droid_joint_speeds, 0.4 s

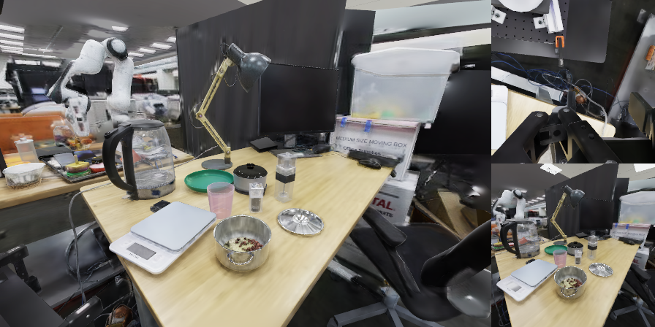R joints 10 -47 2 -145 15 88 2, 237 121 405, -23 19 -96, -9 97 21, 57. Camera 113 -427 325, 85 41 -33, 45 -89 3

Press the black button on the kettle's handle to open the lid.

[-0.02, 0.13, 0.11, -0.14, -0.06, 0.58, 0.00, 1.00]
